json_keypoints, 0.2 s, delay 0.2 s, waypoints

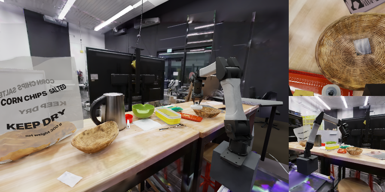R 341 -265 121, 19 -44 -88, -90 -44 2, 30. Camera -103 616 327, 78 -60 -17, -60 -80 3
{"arm": {"points": [318.2, -212.2, 226.8, 363.4, -254.1, 120.9, 318.9, -275.7, 122.0]}}

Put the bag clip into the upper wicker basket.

{"arm": {"points": [288.7, -332.8, 213.9, 336.4, -374.4, 111.5, 321.0, -387.3, 111.5]}}
